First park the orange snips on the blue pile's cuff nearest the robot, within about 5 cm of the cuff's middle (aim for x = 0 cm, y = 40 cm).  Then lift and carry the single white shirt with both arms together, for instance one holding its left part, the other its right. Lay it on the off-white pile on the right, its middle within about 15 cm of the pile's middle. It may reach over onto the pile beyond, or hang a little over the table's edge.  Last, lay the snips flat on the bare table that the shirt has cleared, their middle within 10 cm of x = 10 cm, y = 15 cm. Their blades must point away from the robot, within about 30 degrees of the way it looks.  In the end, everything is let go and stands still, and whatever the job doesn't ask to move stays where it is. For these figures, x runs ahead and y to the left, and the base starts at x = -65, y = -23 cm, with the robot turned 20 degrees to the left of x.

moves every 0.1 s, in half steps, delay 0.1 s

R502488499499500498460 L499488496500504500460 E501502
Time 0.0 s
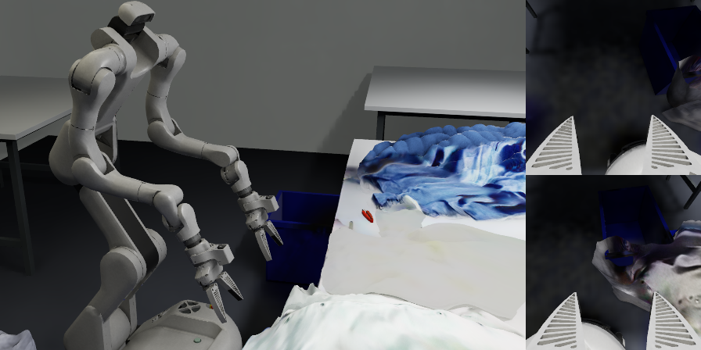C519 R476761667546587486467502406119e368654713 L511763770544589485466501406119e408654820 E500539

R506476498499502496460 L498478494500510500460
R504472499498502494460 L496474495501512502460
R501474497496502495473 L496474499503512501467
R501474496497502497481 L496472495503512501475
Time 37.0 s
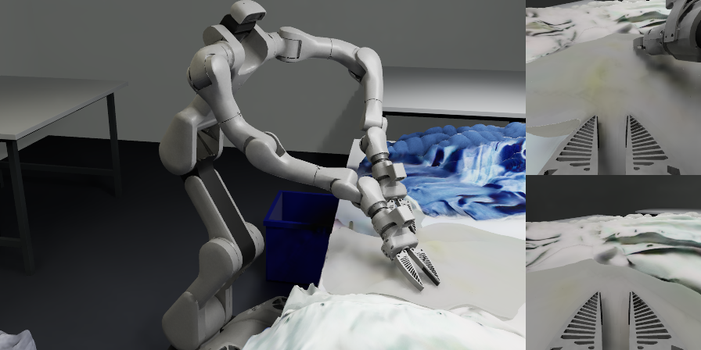C519 R610705611541546421411500454047e502638713 L611705689524569432406500467047e593585808 E500539

R501512506 L498506501
R501512506 L498506504
R501512506 L498506504
R502510508 L498506504
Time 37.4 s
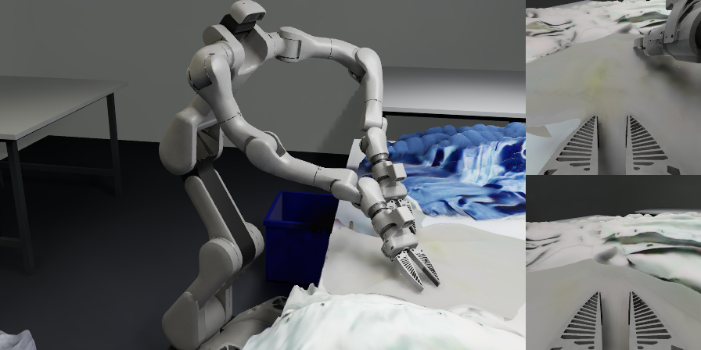C519 R610706610541546421411500454047e503638713 L612705689524569431406500467047e592585808 E500539

R502510508 L497506502
R501508506 L498504504
R501508506 L498504504
R501508506 L497504502
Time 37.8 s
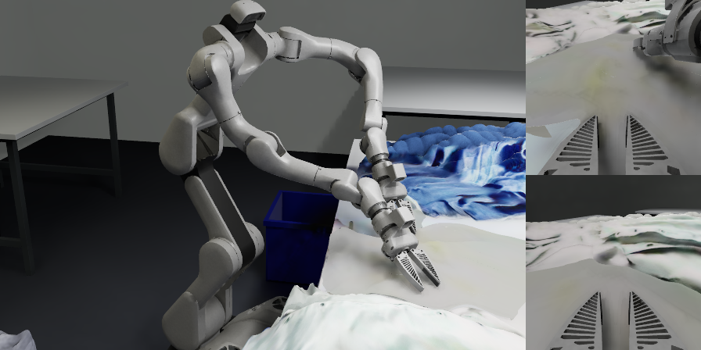C519 R610706610541546421411500454047e503638713 L612705689524569431405500467047e592585808 E500539

R501508506 L497504502
R501508506 L497502502
R500506504
R500504504
R500504504
R499504503
R499504503
R499504503
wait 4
R498502501500498500460 L498502501501500502460
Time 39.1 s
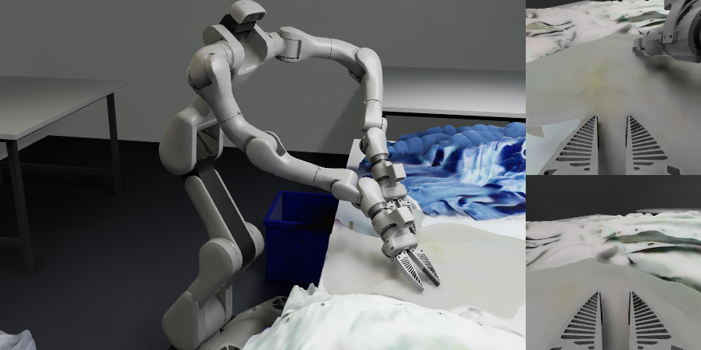C519 R611706611541547422411500454047e503638713 L611706689524569431405500468047e592585808 E500539

R500502500500498500460 L498502501501500502460
R495504496501500502470 L498502501500500500471
R495502496500502500491 L501500502500500500492
R497500495500502500491 L500500500500500500492
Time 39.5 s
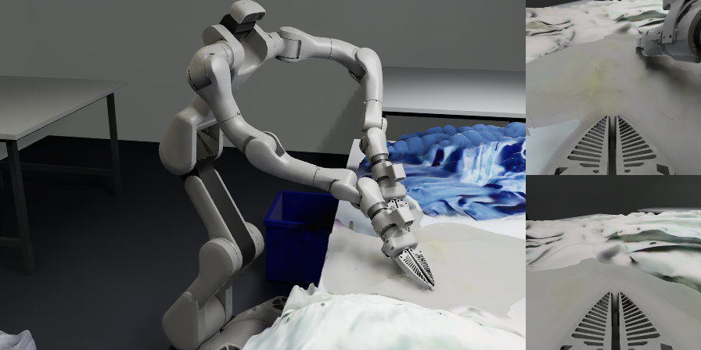C519 R611706612542547422412501453009e502638713 L611706689523569431405500468009e592585808 E500539

R497498495500502500491 L502500499500500500492
R497498495
R497498495
R500498496
R500498496
R500498496
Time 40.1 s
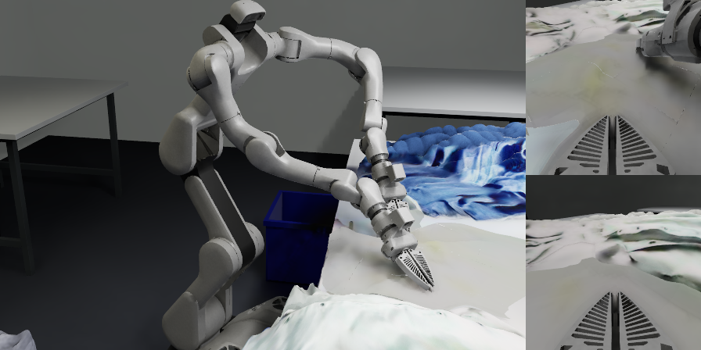C519 R611707612542547422412500453009e502638713 L611706690523569431405500468009e592585808 E500539

R498498497
hold
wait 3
R501488502
R503476505
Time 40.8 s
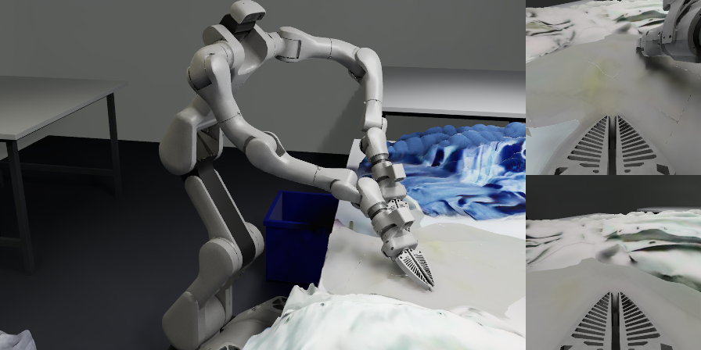C519 R611706612541547422412500453009e502638713 L611706689523569431405500468009e592585808 E500539

R504470507 L500500500
R506472510
R506472513 L500498500
R507472515
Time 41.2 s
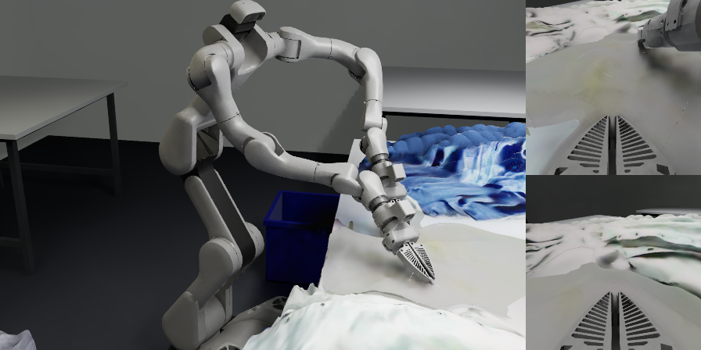C519 R611701612541547422411500454009e501639714 L611706690523569431405500468009e592585808 E500539

R508474516
R511478517
R511478517 L499496498
R510476520 L499494498
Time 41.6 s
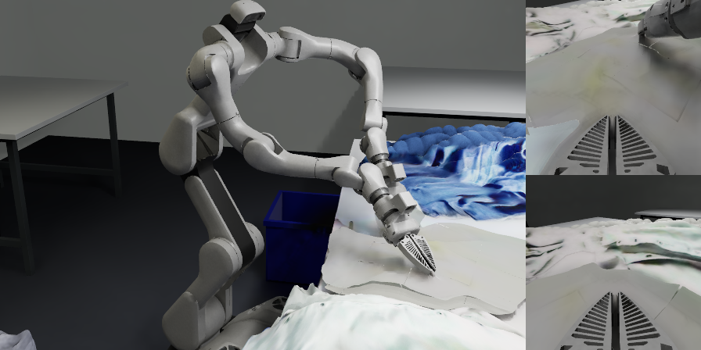C519 R611695613540547421411500455009e500640715 L611706690523569432405500468009e592585808 E500539

R511474521 L499494498
R513476520 L499494498
R514476522 L499494498
R514474522 L499494498
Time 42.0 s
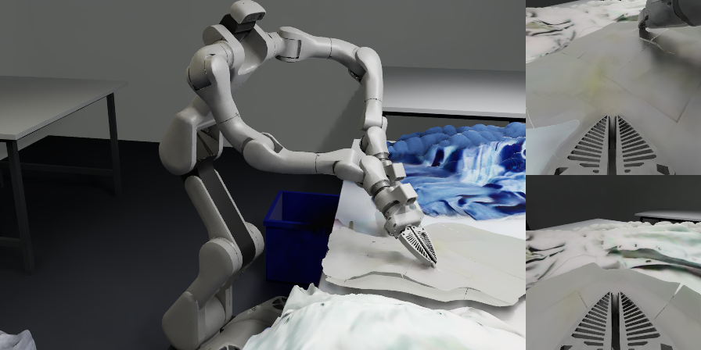C519 R612690614540547421411500455009e500640716 L611705690523569432405500468009e592584808 E500539

R514474522 L499494498
R511478521 L500494496
R512476519 L500492496
R511476517 L498488497
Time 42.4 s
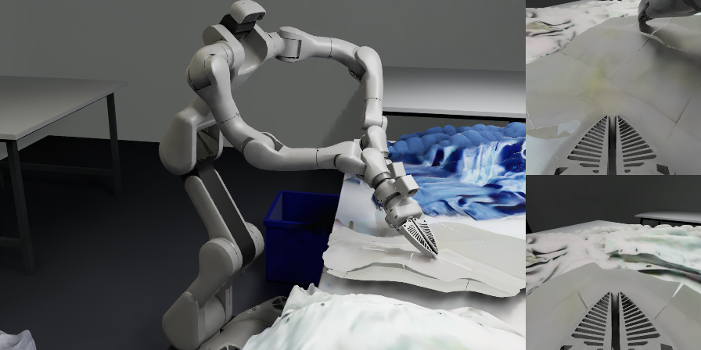C519 R612684616540547421411500455009e501640717 L611704690523569432405500468009e593584809 E500539

R511472517 L498484497
R511468517e506494517 L500484496
R512468516e509494518 L500484496
R510470513 L500484496
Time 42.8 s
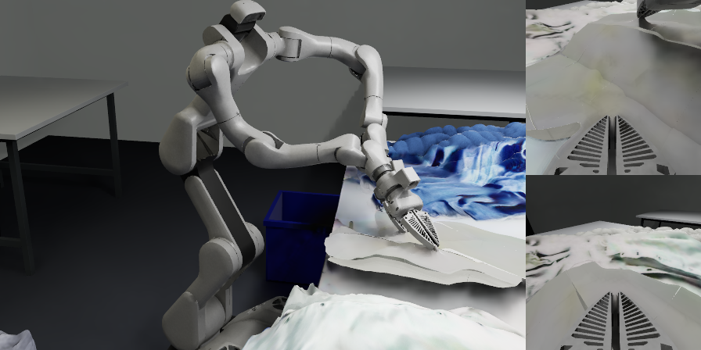C519 R613680617540548422411500454009e501639718 L611703690523569432405500468009e593583809 E500539

R506468510 L498484497
R505468504 L500486496
R506466501 L499480494
R506462501 L499474491
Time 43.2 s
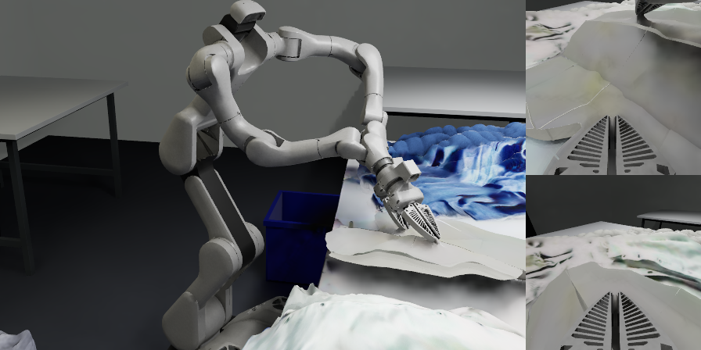C519 R614675619541548422411500454009e502638720 L610700689523569432405500468009e593581810 E500539

R504458500 L499472491
R506460501 L499472494
R506462501 L499472494
R506462501 L499472494
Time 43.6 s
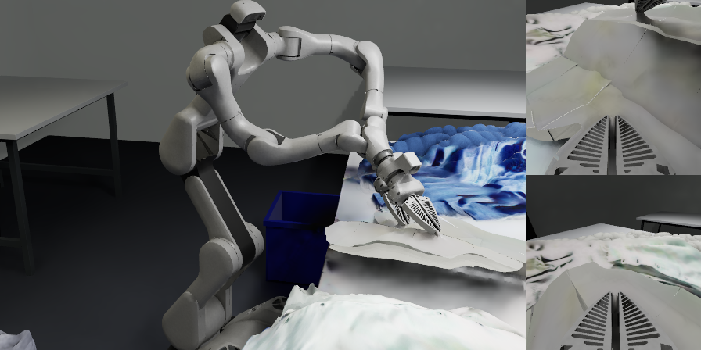C519 R614669619540548422411500454009e503637720 L610696689523569432405500468009e593579810 E500539

R506460501e513488513 L499472491
R506464501e513488513 L500476493
R507464503 L499474491
R502464496 L496470490
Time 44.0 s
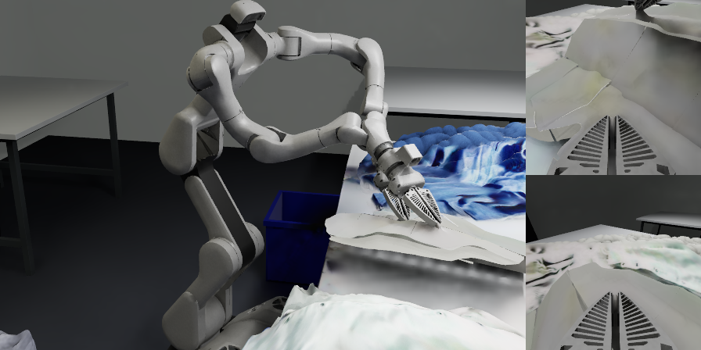C519 R614663620541548422411500454009e505636721 L609691688523570432405500468009e593576811 E500539

R499460491 L496466486
R499460491 L497468488
R501462494 L497468488
R501462494 L494468487
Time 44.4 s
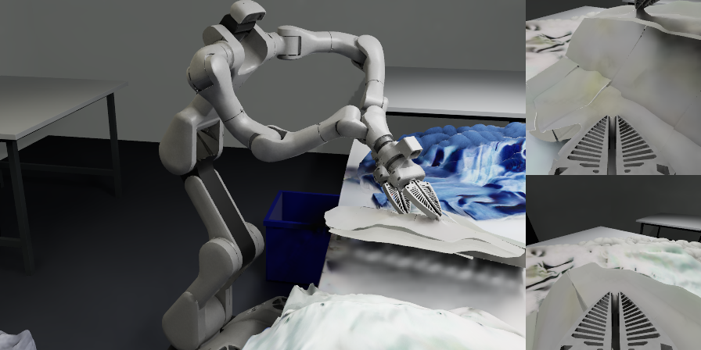C519 R613657618541548422411500454009e506635721 L608686686523569432405500468009e593573811 E500539

R501462494 L496468486
R502466496 L497470488
R501468494e511488507 L495470489
R500466493e511486507 L493470485
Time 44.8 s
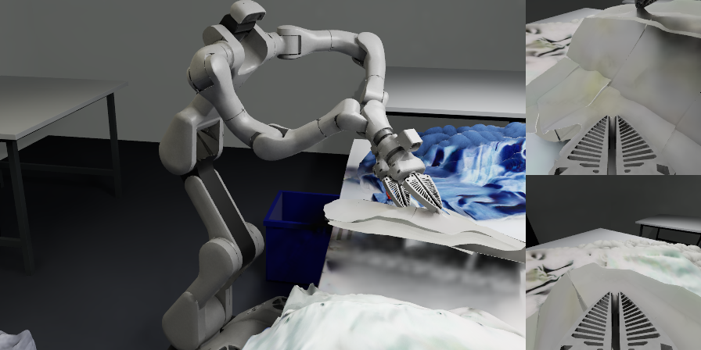C519 R612652617541548422411500454009e508633720 L608681685523570432405500468009e593570811 E500539

R500462493 L493468485
R499462491 L492468484
R497462488 L492466484
R497462488 L492466484
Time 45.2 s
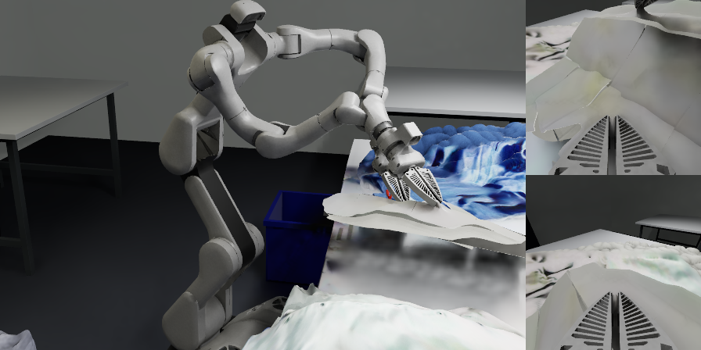C519 R611647615541548422411500454009e510631720 L606676682523570432405500467009e593567811 E500539

R498462489 L493468485
R499468491 L494472487
R499468491 L493472485
R496466490 L492468484
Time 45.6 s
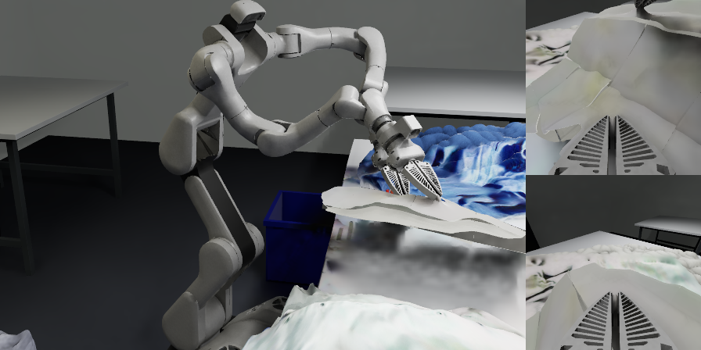C519 R610642613541548422411500454009e511629719 L605671680523570432405500467009e593564810 E500539

R496464490 L492466484
R498464489 L493468485
R498464489e515482502 L493468485
R498462489e515482502 L492468484
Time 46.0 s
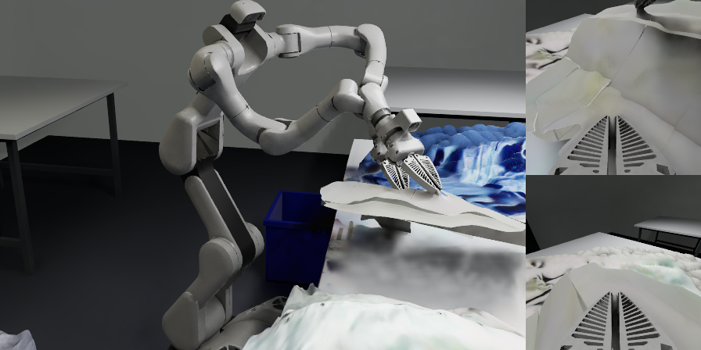C519 R608636610541548422411500454009e513627717 L604665678523569432405500467009e592561810 E500539

R499462491 L492468484
R499466491 L493470485
R495468489 L492472484
R492470484 L490474480
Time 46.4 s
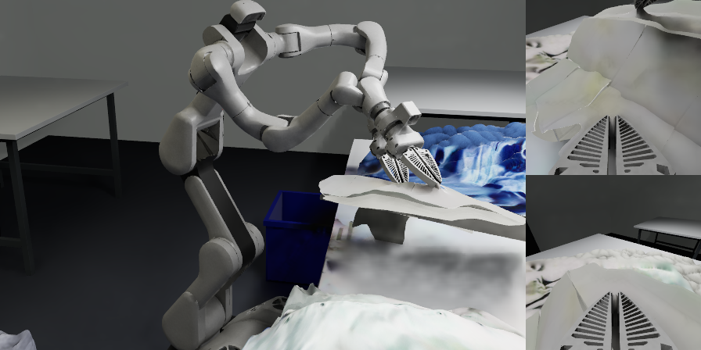C519 R607631608541548422411500454009e516625717 L603660676523569432405500467009e592559808 E500539

R493470481 L491474477
R494470483 L491474477
R494468483 L494474478
R494468483 L494472478
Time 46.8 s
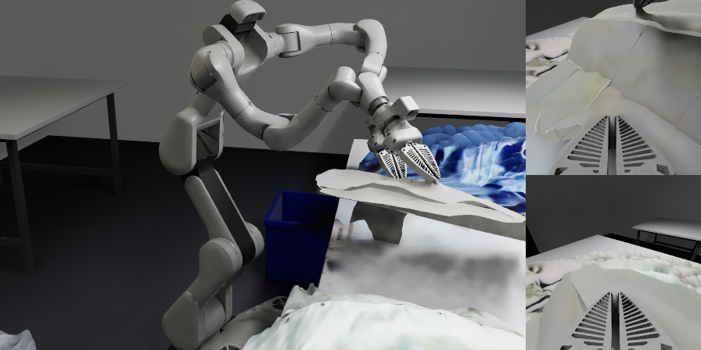C519 R605627605540548422411500454009e517623714 L600656672523570432405499468009e591557806 E500539

R494468483 L494472478
R497474488 L496478482
R495488484 L495492480
R493500481 L492504476
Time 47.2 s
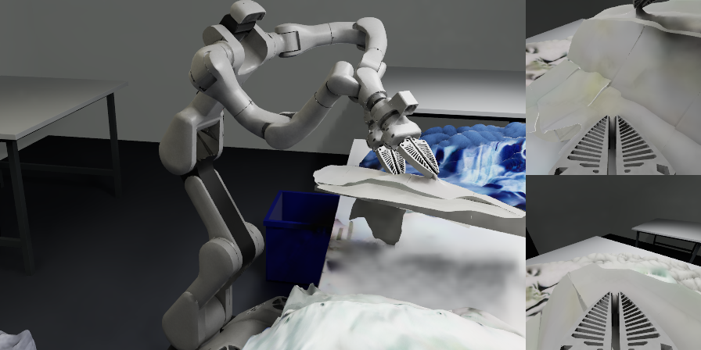C519 R603623602541548422411500454009e518622712 L598652669523569432405500468009e590555803 E500539

R490506476 L488510472
R488512477 L485512472
R488514477 L485512472
R486514478 L488510472
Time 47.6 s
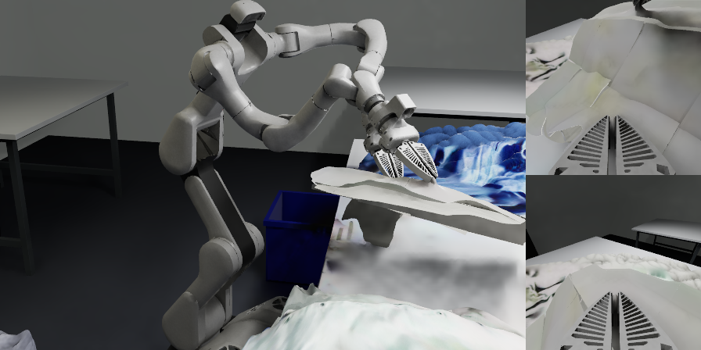C519 R601625597541548422411500454009e517623709 L596655665523570432405500468009e590556798 E500539

R488512477 L488512472
R490508480 L491508477
R491510482 L489510479
R491514482 L490512476
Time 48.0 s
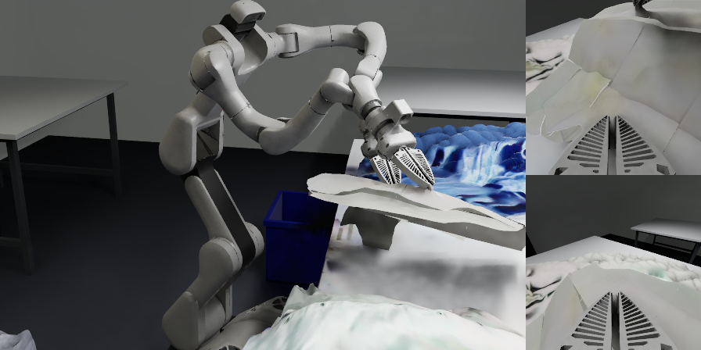C519 R598627593541548422411500454009e515625706 L593657661523570432405500468009e589558793 E500539

R489518479 L489516474
R489518479 L489516474
R489518479 L489516474
R490518480 L489516474
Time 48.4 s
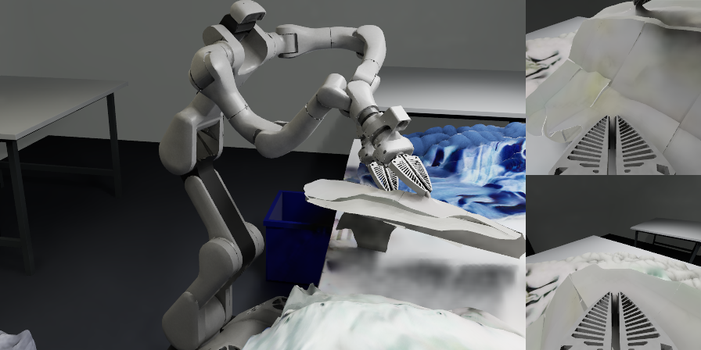C519 R596630590541548422411500454009e513627704 L591660657523570432405500468009e589560789 E500539

R490520480 L489514474
R491518482 L491512477
R491518482 L493512476
R490516480 L491512475
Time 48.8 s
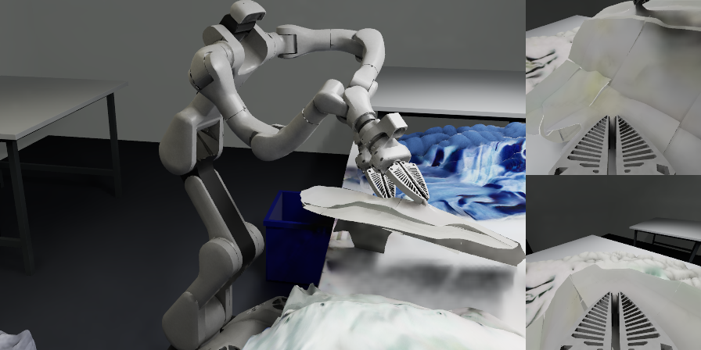C519 R594633586541547422411500454009e511629701 L589664654523570432405500468009e588563785 E500539

R489518479 L488512472
R488518477 L488512472
R489518479 L489512471
R487516480 L489514471
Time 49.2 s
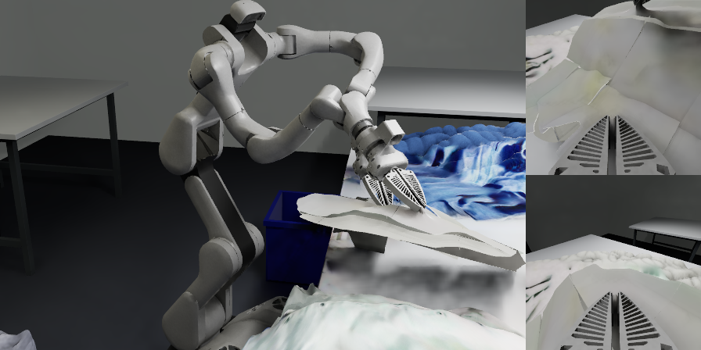C519 R591637581541547422411500454009e508631699 L586667649523570432405500468009e586565779 E500539

R489516479 L488514472
R490516480 L487510475
R490514480e479512478 L489510474
R489514479e478512476 L489512474
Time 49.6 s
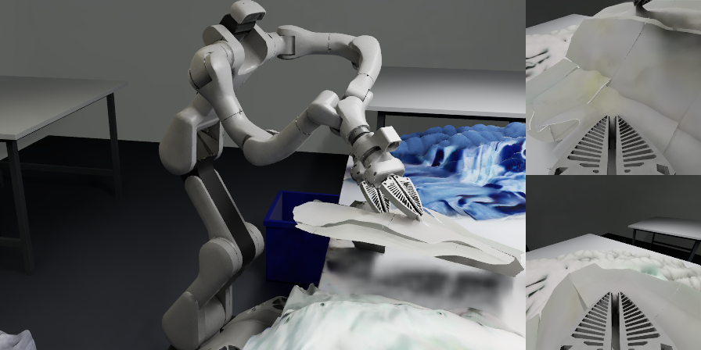C519 R589640577541548422412501453009e506632696 L584670645523570432405500468009e583568775 E500539

R483514473 L488512472
R488514477 L486514473
R488514477 L486514473
R487514475 L485514472
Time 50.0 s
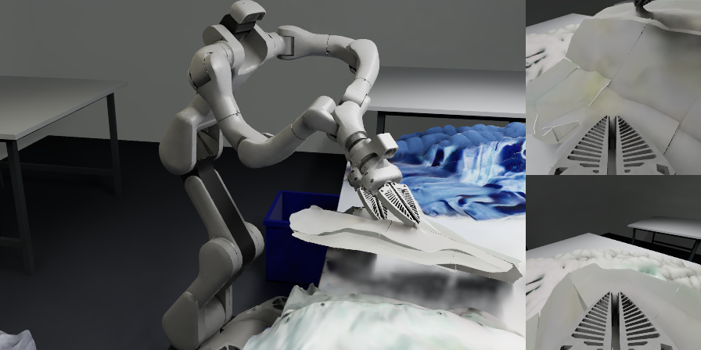C519 R586643573541548422412500453009e502634692 L581673640523570432405500468009e581570770 E500539

R487514475 L485514472
R489512479 L487512475
R487512480 L485512476
R489514479 L487512475
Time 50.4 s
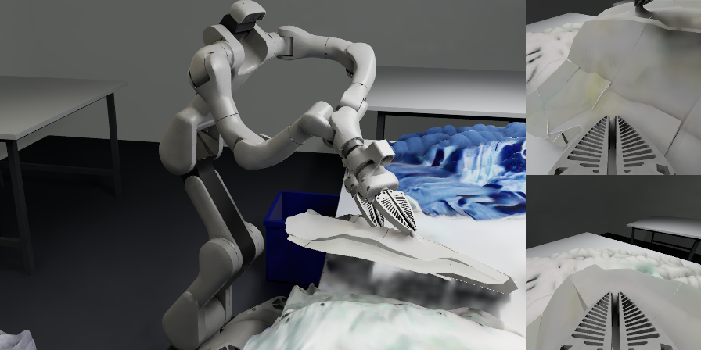C519 R584646568541548422411500454009e500634690 L579676636523570432405500468009e578573766 E500539

R487516475 L486514473
R488514477 L486514473
R486514478e477506479 L484516474
R488514477e476506480 L484516474
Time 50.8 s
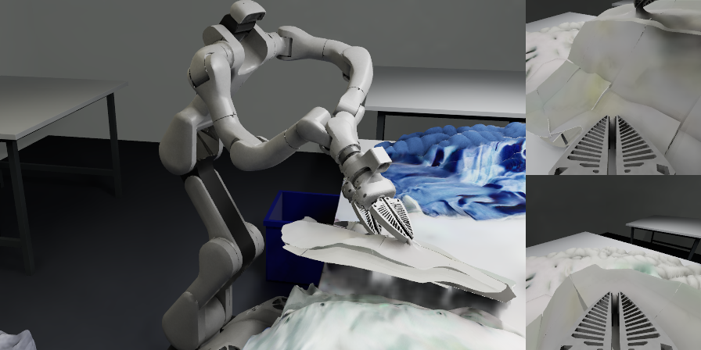C519 R581649565541548422411500454009e498635688 L577678632523569432405500468009e575575762 E500539

R483514473 L484516474
R491512482 L486514478
R493514485 L488518481
R494518483 L488522481498500501492
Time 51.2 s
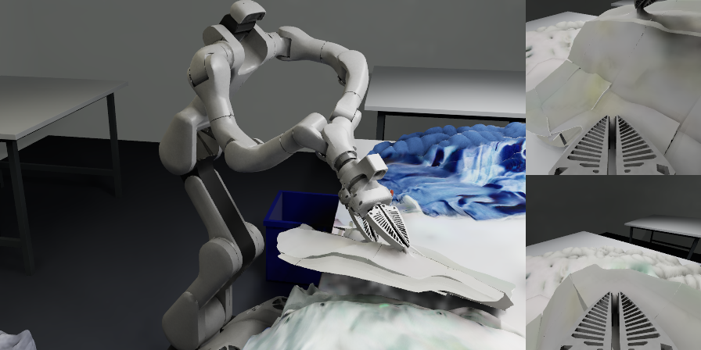C519 R578652560541548422411500454009e494636684 L574681627523569432405500467009e570578758 E500539

R491522482 L488526481497500502492
R490520480 L488526481
R488520481 L488524481496500500492
R488518481 L487522480
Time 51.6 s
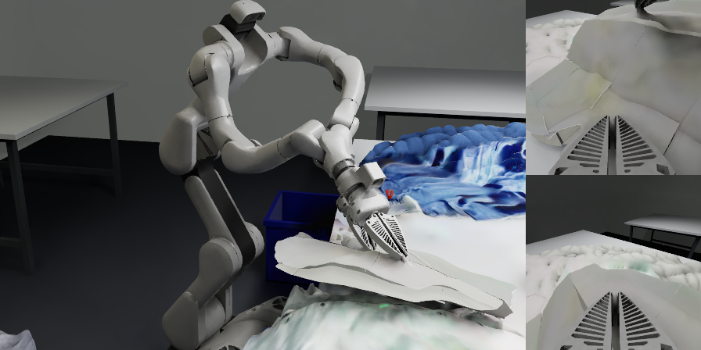C519 R577656557541548422412501453009e492636683 L572686624523569431406498467009e566582755 E500539

R488520481 L486524481497502502492
R491516482 L487520482
R492518484 L490518487495500503492
R492522484494500501491 L492518491492500502492
